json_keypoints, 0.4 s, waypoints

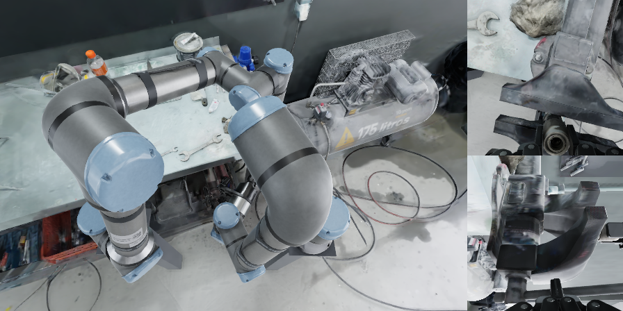R 239 -163 82, 88 -48 2, -1 3 100, 0. L 337 -164 170, 0 0 -100, 54 -84 0, 26. Camera -200 -42 957, 47 -1 -88, 0 -100 2
{"right": {"points": [134.0, -105.7, 80.0, 239.3, -163.7, 72.1, 239.2, -163.1, 92.1]}, "left": {"points": [337.1, -164.5, 290.5, 349.3, -183.4, 170.4, 324.2, -144.6, 170.6]}}

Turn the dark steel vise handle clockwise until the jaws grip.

{"right": {"points": [167.1, -195.7, 54.7, 271.5, -251.4, 32.7, 272.5, -253.8, 52.6]}, "left": {"points": [337.0, -164.5, 290.6, 342.2, -172.6, 170.5, 331.3, -155.8, 170.6]}}
